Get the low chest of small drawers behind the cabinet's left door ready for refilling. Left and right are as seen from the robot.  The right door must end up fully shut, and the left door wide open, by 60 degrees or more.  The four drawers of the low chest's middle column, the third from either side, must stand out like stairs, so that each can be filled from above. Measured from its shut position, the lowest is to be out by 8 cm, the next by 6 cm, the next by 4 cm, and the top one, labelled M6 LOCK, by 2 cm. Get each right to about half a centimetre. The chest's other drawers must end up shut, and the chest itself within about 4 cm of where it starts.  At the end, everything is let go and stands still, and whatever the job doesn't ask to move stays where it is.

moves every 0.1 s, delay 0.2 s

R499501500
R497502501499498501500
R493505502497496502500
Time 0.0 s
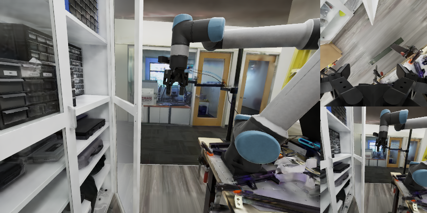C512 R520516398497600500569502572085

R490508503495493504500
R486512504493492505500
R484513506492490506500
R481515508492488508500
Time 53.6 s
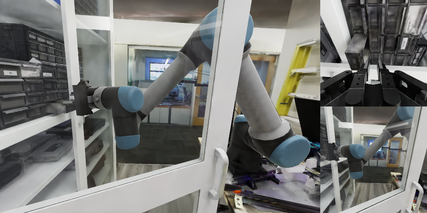C512 R418518383412509546492400504016

R485491501
R483494500
R482497501
R482501500
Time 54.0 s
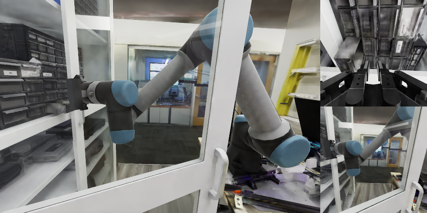C512 R413514383412509546492400504016

R482503500
R487504500
R488504501
R489504501
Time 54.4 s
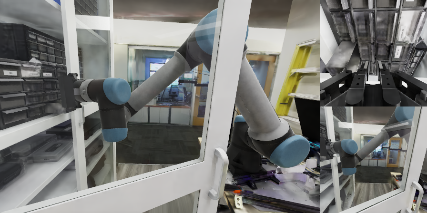C512 R407513383412508546493400504016

R487504501
R488505501
R489505501
R489505501
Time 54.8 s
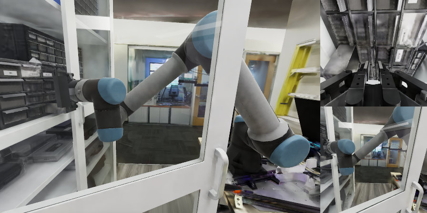C512 R404513383412508546493400504016

R490504501
R491504501
R492504501
R492504501
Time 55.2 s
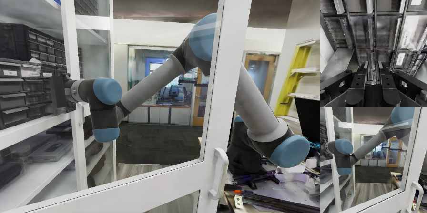C512 R401514383412508546493400504016

R492504501
R493504501
R493504501
R494504501
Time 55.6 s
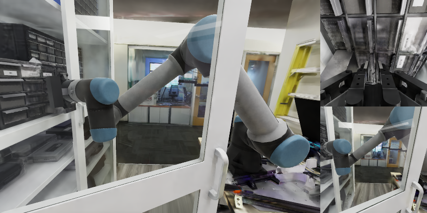C512 R399514383412508546493400504016

R494504501
R495504501
R495504501
R495504501
